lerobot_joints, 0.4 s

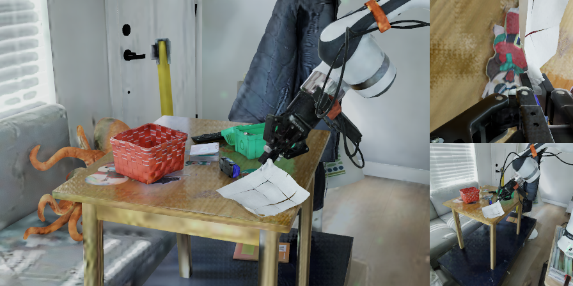R joints 10 -16 -4 -148 67 156 -2, 525 89 50, 52 46 -72, 54 47 69, 11. Camera 300 1217 486, 27 -90 -33, -96 -29 0
{"j1.pos": 10.1, "j2.pos": -15.8, "j3.pos": -3.9, "j4.pos": -148.3, "j5.pos": 67.4, "j6.pos": 155.8, "j7.pos": -2.3, "grip.pos": 13}

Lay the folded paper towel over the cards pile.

{"j1.pos": 10.9, "j2.pos": -12.7, "j3.pos": -5.4, "j4.pos": -146.9, "j5.pos": 73.0, "j6.pos": 156.0, "j7.pos": -8.7, "grip.pos": 0}
